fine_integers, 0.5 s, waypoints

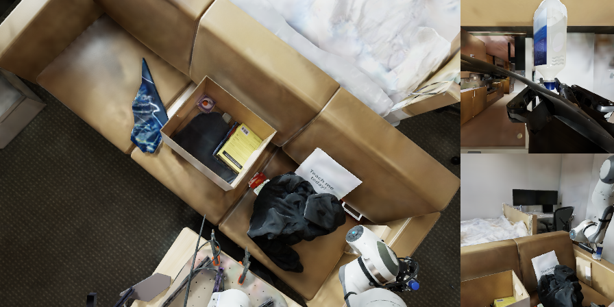R 451 -476 405, -8 -94 -32, 100 -9 1, 30. Camera 411 292 1505, 6 4 -100, 55 -83 0
45098,-47621,40498,15266,13874,-10809,2979

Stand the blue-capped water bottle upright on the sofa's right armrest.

45105,-47611,40501,15287,13871,-10776,5956
